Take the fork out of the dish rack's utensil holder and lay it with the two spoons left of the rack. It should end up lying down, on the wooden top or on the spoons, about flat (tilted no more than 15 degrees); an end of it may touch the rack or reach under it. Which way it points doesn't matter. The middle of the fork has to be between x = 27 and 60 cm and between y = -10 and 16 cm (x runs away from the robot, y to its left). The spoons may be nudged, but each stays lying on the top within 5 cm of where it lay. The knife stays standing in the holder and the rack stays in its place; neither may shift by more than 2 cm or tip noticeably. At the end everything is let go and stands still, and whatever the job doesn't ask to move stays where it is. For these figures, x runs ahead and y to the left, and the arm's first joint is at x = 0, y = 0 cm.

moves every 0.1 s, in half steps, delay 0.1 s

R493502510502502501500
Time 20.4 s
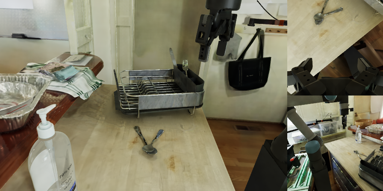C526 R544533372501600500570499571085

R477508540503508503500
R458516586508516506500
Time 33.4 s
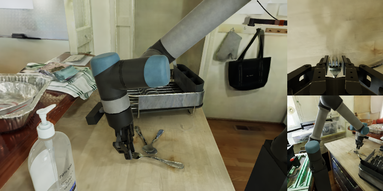C526 R493609367523597496519500598025

R502522501
R502516501
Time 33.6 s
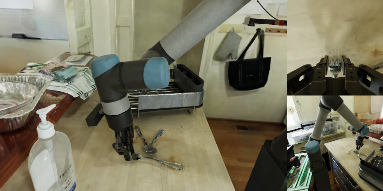C526 R493611367523597496519500598025

R502512501499500497519
R502508501499500497519
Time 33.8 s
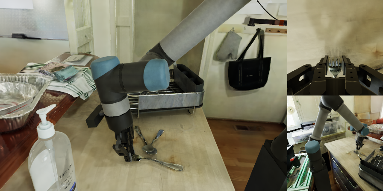C526 R493611367523597496519500598025

R502508501499500497519
R502506501500500500512
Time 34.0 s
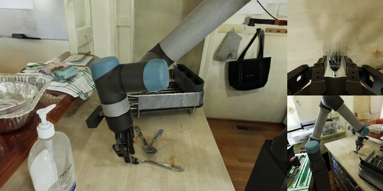C526 R493611367523597496518500598043

R500506500
hold
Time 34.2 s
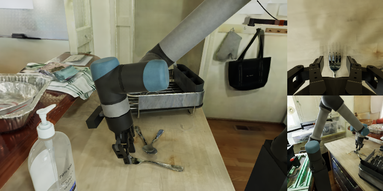C526 R494612367523597496518500598044

hold
hold
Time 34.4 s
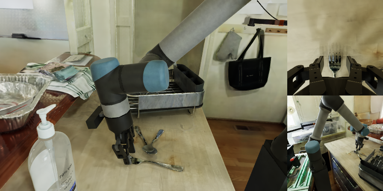C526 R493612367523597496518500598044

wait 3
R502490501
R502480501
R500470500500500500508
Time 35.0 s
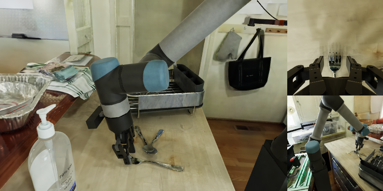C526 R494611367524597496518500598044

R497466501500500500508
R497462501500500500506
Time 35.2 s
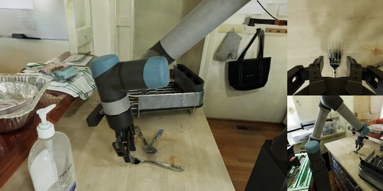C526 R494609367524597496518500598048

R497470501
R497468501499500502521
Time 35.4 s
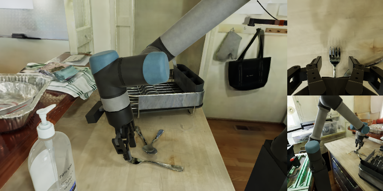C526 R494607367524597495518500598051

R497466501499500502522
R497458501501500503520
